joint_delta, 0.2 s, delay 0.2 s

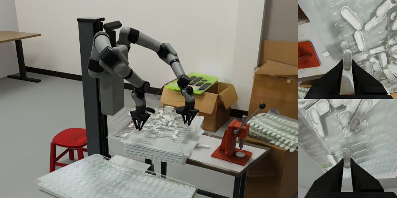R joints -78 49 -107 -118 63 58 2, 237 -178 147, -6 -12 -99, 94 -33 -2, 18. L joints -66 17 -83 -75 6 23 -56, 464 16 133, -5 -14 -99, -94 34 0, 23. Camera 872 -1632 899, -35 87 -34, 93 37 0

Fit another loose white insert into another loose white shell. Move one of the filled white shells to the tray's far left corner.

R477454521533439496397494 L486586490452537513522492
